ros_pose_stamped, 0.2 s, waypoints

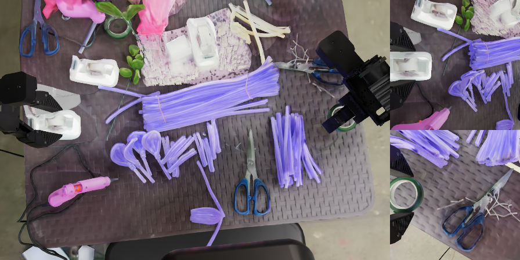R 340 -303 53, -1 0 -100, 51 -86 0, 58. L 377 279 96, -2 -42 -91, -100 6 0, 47. Camera 155 23 1055, 18 -2 -98, -10 -99 0
right_pose: {position: {x: 0.3399, y: -0.3035, z: 0.0527}, orientation: {x: -0.965, y: -0.262, z: 0.003, w: 0.001}}
right_gripper: {position: 0.0578}
left_pose: {position: {x: 0.3772, y: 0.2789, z: 0.0956}, orientation: {x: 0.668, y: -0.713, z: 0.147, w: 0.155}}
left_gripper: {position: 0.0469}

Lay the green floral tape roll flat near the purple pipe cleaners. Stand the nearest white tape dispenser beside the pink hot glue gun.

right_pose: {position: {x: 0.3399, y: -0.3035, z: 0.0525}, orientation: {x: -0.965, y: -0.262, z: 0.003, w: 0.000}}
right_gripper: {position: 0.0176}
left_gripper: {position: 0.0021}
